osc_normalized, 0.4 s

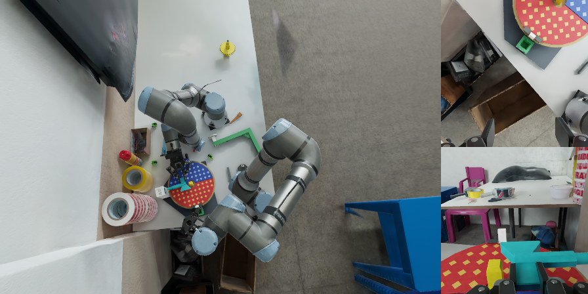R 338 7 145, 15 95 -26, 99 -16 -1, 25. L 296 299 391, 0 -1 -100, -87 -50 1, 66. Camera 219 244 1429, -11 -24 -96, -91 42 0

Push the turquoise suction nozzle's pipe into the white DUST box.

[0.015, 0.003, -0.016, 0.000, 0.000, 0.000, 1.00, 0.000, 0.000, 0.000, 0.000, 0.000, 0.000, -0.51]
